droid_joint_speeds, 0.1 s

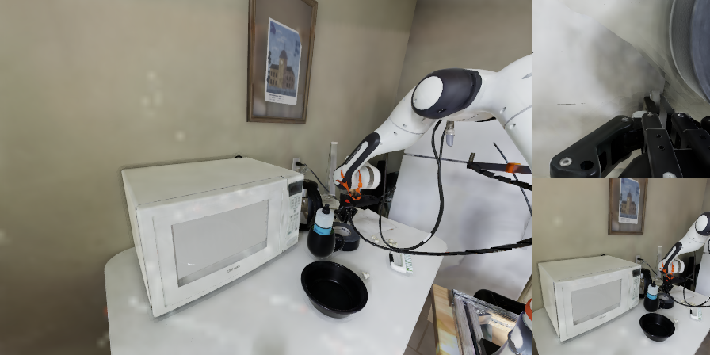R joints -45 41 0 -106 0 147 -14, 442 458 18, -1 0 -100, -86 51 0, 8. Camera -464 259 495, 76 58 -29, 61 -79 4

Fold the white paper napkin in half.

[0.00, 0.01, 0.00, 0.02, 0.00, 0.00, 0.00, 1.00]
